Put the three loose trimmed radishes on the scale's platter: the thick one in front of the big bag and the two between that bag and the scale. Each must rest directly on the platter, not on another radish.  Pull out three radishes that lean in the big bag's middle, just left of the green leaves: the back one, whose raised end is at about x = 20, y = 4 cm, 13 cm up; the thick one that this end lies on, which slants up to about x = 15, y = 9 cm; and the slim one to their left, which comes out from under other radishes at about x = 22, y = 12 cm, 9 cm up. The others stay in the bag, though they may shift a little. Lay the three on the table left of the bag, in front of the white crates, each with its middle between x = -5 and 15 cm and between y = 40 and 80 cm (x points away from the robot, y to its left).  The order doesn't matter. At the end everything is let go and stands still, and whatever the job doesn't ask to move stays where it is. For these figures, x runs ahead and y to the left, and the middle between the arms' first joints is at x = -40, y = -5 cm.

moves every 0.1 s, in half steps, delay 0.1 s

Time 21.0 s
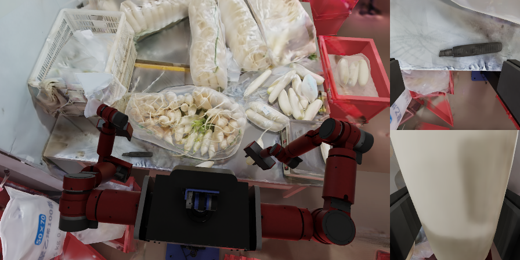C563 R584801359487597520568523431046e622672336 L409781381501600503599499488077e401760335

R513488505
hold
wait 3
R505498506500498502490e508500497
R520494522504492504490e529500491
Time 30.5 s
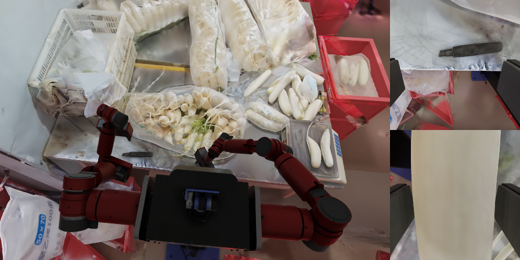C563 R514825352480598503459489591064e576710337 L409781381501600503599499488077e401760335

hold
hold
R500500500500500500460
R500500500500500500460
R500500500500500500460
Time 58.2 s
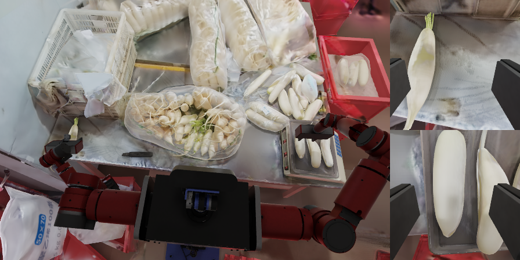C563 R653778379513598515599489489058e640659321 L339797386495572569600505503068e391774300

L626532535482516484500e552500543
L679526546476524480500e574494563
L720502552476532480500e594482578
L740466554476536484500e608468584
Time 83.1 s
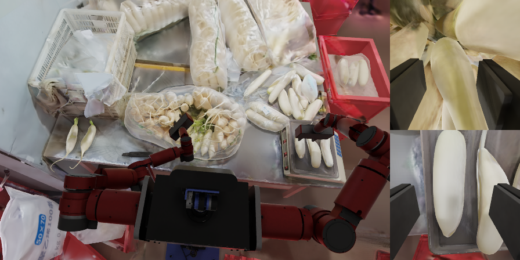C563 R653778379513598515599489489058e640659321 L481804424481560578432549446041e440757329

L498502504
L498502504
L498502504
L498502504
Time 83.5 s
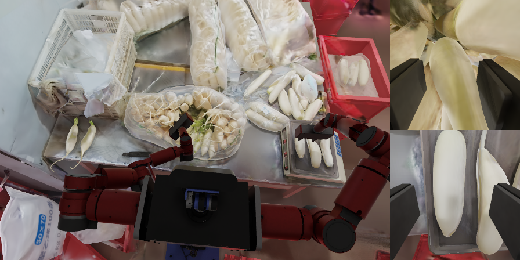C563 R653778379513598515599489489058e640659321 L481805425481560578432549446041e440757330

L498502504
L500502504
L501502506
L499502506
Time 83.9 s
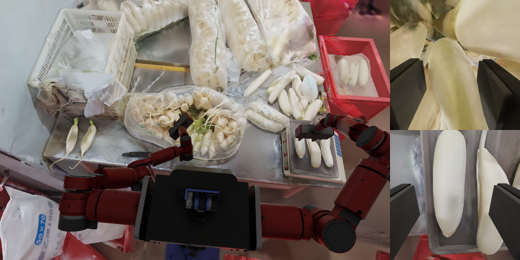C563 R653778379513598515599489489058e640659321 L480805426481560578432549446041e440756330

L498502504
hold
hold
hold
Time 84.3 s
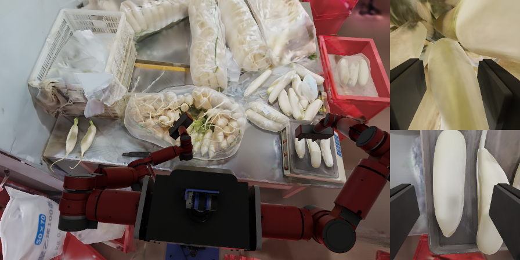C563 R653778379513598515599489489058e640659321 L480806426481560578432549446041e440755331

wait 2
L500500500500500500460
L500500500500500500460
L500500500500500500466
L500500500500500500466
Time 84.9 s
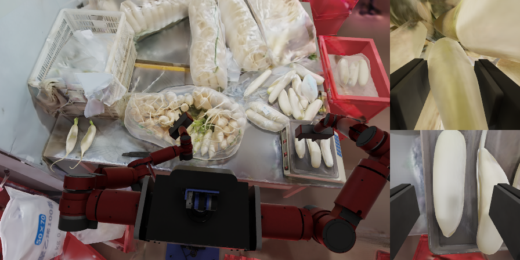C563 R653778379513598515599489489058e640659321 L480806427481560578432549446035e440756331

L500500500500500500466
L499494490
L500488480
L500490474
L500490474
L500490474
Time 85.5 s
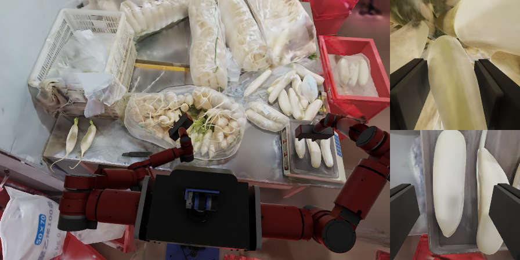C563 R653778379513598515599489489058e640659321 L480803423482560578432550446035e439758328

L500490474
L500490474
L500490474
L500490474
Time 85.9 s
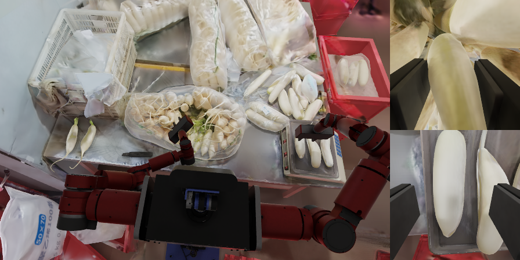C563 R653778379513598515599489489058e640659321 L480800418482560578432549446035e438761325

L502488474
L502488474
L502488474
L500490478
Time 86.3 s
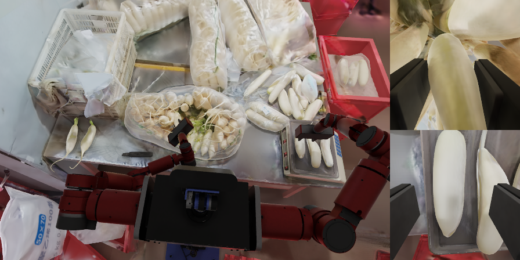C563 R653778379513598515599489489058e640659321 L480797412481560578432549446035e437764321

L500492478e505512471
L500490476e509512467
L501490472
L502488474
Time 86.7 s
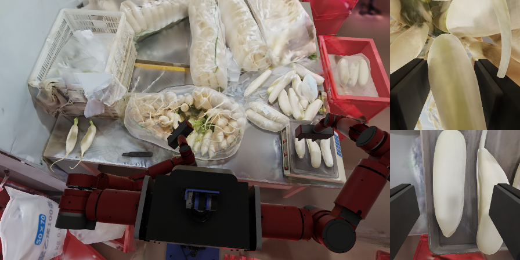C563 R653778379513598515599489489058e640659321 L480795407481560578432549446035e438766316

L502488474
L502488474
L502488474
L500490476e507508471
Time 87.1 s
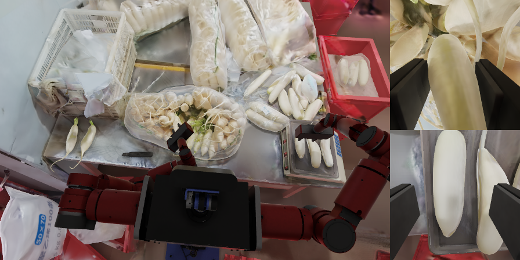C563 R653778379513598515599489489058e640659321 L480792402481560578432549446035e439768313

L500490476e509508469
L502490474
L502488474
L502488474
